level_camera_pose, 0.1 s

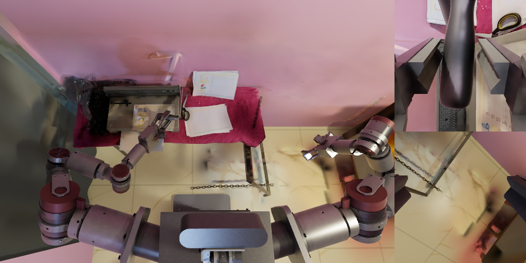R 517 1025 289, 0 96 29, 75 -19 63, 82. L -126 1011 419, 40 45 80, 1 87 -49, 35. Camera 1181, 1 94 33, 100 -1 0
R629756322500596529575481563082 L469753355540545580501587451035

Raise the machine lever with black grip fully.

L468755353540545580501587451034
